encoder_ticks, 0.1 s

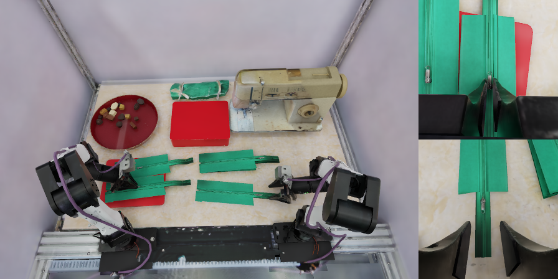R joints -20 77 24 -60 -60 -116, 140 -218 40, 12 88 -46, 99 -13 0, 41. L joints 27 95 49 -74 45 119, 191 292 50, 1 -80 -61, -98 -12 15, 8. Camera -168 6 954, 51 0 -86, -4 -100 -2
1819,2920,2327,1367,1365,727,41,2350,3126,2602,1207,2565,3405,8

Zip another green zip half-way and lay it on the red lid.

1819,2920,2327,1367,1365,727,42,2350,3127,2603,1208,2565,3405,22
